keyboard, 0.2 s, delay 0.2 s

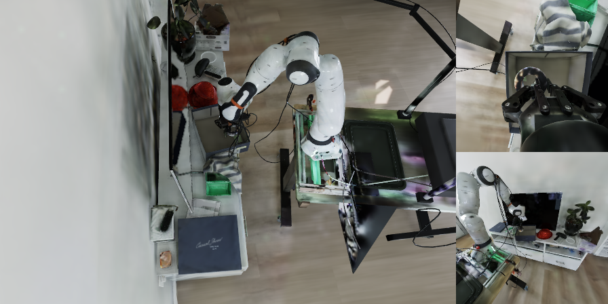R 7 1411 867, 3 98 -18, -95 -3 -32, 23. Camera 1783, 1 89 46, 100 -1 0

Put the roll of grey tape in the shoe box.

> a3 f51 s9 k1 x23
